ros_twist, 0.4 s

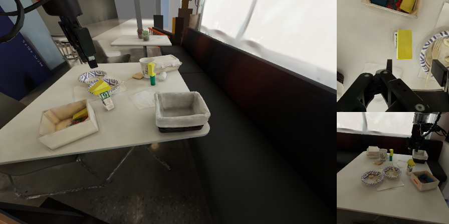R 470 -147 197, 3 2 -100, 44 90 3, 61. Camera 191 -487 329, 70 18 -69, 27 -96 3

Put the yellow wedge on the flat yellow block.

twist: {linear: {x: -0.001, y: -0.001, z: -0.001}, angular: {x: 0.00, y: 0.01, z: 0.00}}
gripper: {position: 0.060}
